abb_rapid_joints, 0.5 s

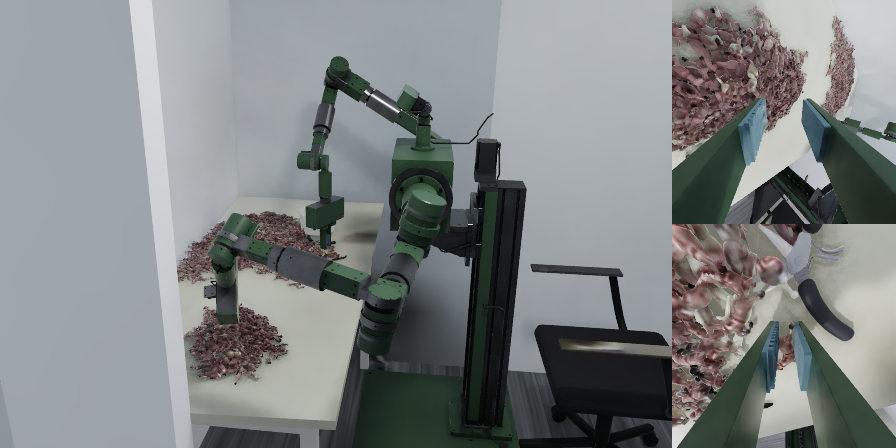R joints 30 85 -41 -110 114 47 113, 310 -189 15, 0 0 -100, -48 -88 0, 14. L joints -15 8 7 -101 -132 73 -30, 427 485 131, 18 -68 -71, 18 -69 70, 34. Camera -1 1768 811, 13 -93 -34, -99 -14 0
T_ROB_R: MoveAbsJ [30.5,84.6,-41.1,-110.2,113.5,47.5,112.6], vmax, fine, tool0;
T_ROB_R: g_MoveTo 13.7;
T_ROB_L: MoveAbsJ [-15.4,7.5,6.6,-101.3,-131.7,73.3,-30.3], vmax, fine, tool0;
T_ROB_L: g_MoveTo 33.9;

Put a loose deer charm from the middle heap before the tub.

T_ROB_R: g_MoveTo 0.0;
T_ROB_L: MoveAbsJ [-19.5,7.7,4.2,-98.6,-132.8,79.4,-32.6], vmax, fine, tool0;
